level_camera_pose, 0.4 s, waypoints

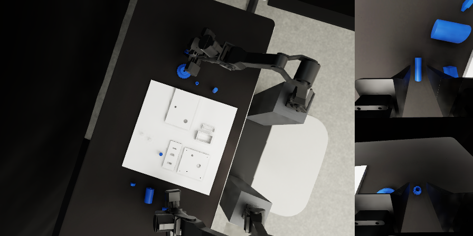R 41 1152 326, -67 67 32, 43 -1 90, 36. L -40 1176 -331, -34 94 -2, -4 0 100, 33. Camera 1196, 0 100 4, 100 0 0
R510788332433567532543499590036 L490794167466594498496500600033

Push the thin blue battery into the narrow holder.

R510788332433567532543499590035 L490794167466594498496500600003
